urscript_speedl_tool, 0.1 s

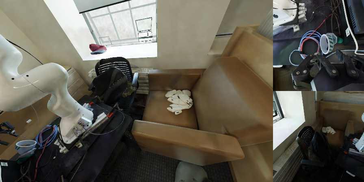R -856 439 151, 51 84 -19, -56 16 -81, 51. Camera 543, -13 71 69, 98 18 0

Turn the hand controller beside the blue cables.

speedl(in_tool([0.000, 0.000, 0.000, 0.00, 0.00, 0.00]), a=5)
rq_move(106)
